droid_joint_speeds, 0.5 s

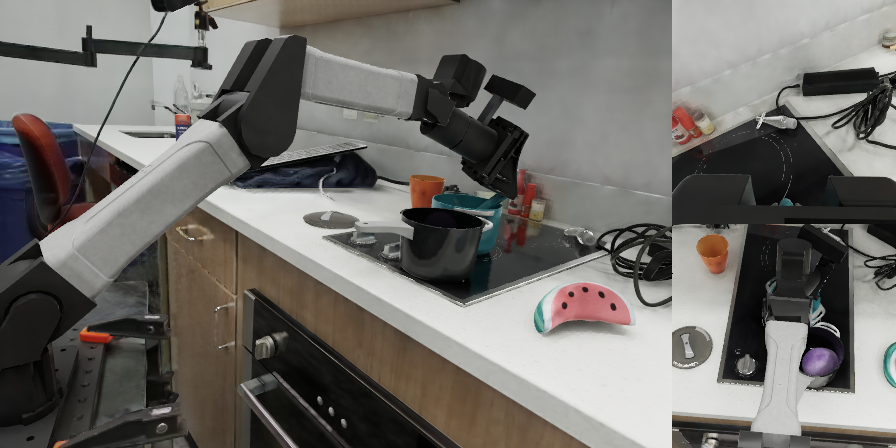R joints 16 143 138 -19 19 21, 667 151 100, 92 -8 -39, -17 -97 -20, 13. Camera 135 -426 234, 35 89 -28, 93 -35 7

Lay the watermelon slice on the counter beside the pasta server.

[-0.01, -0.05, 0.02, 0.03, 0.02, 0.01, 1.00]
